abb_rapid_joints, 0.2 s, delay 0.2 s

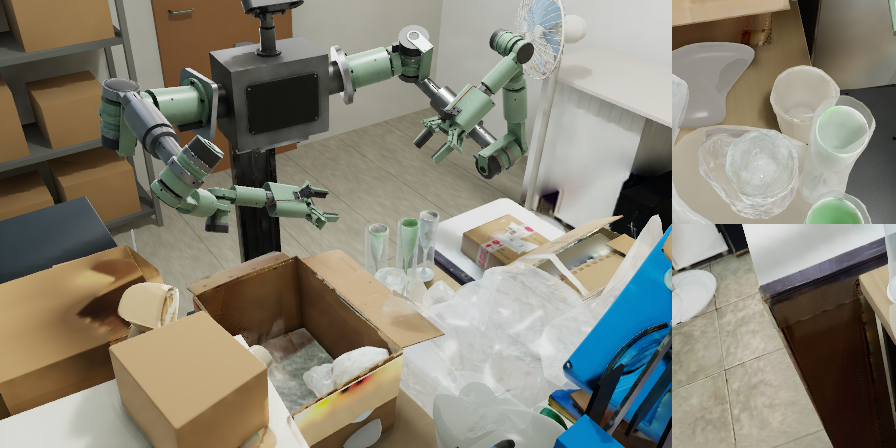R joints -4 81 -39 -121 139 -46 -40, 198 56 248, 0 92 -39, 94 -13 -30, 74. L joints 26 70 -94 -113 -98 115 3, 364 227 444, -5 -76 -65, -100 6 0, 73. Camera 1492 -620 1188, -73 39 -56, 47 88 0
T_ROB_R: MoveAbsJ [-4.4,81.5,-39.2,-121.0,139.1,-46.2,-39.5], vmax, fine, tool0;
T_ROB_R: g_MoveTo 74.3;
T_ROB_L: MoveAbsJ [26.0,69.6,-94.2,-112.8,-98.3,115.3,3.4], vmax, fine, tool0;
T_ROB_L: g_MoveTo 72.8;

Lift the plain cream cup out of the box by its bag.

T_ROB_R: MoveAbsJ [18.6,74.4,-46.4,-121.0,135.7,-24.5,-17.2], vmax, fine, tool0;
T_ROB_R: g_MoveTo 75.4;
T_ROB_L: g_MoveTo 75.4;
